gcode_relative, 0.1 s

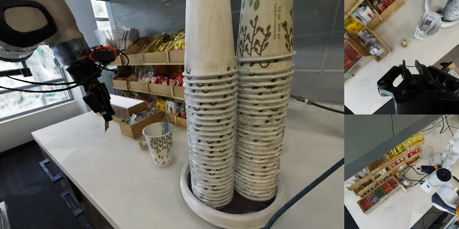R 426 -25 153, 19 -11 -97, -66 -75 -5, 39. Camera 209 -508 331, 66 65 -38, 66 -74 -11

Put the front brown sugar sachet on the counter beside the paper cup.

G91 G1 X-3.2 Y-12.1 Z-7.0 A1.2 B1.3 C-0.8 S0.1
